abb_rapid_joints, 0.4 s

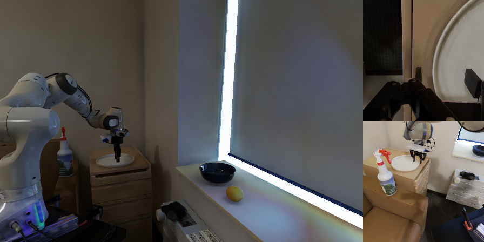R joints 43 60 -35 -79 43 129 34, 701 220 55, 4 8 -100, 65 75 9, 62. Camera -398 -782 516, 89 43 -14, 43 -90 0
MoveAbsJ [42.6,59.6,-34.8,-79.4,43.3,128.6,33.6], vmax, fine, tool0;
g_MoveTo 62.2;

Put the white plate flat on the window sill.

MoveAbsJ [42.8,59.2,-33.4,-85.0,45.6,134.5,29.5], vmax, fine, tool0;
g_MoveTo 62.3;
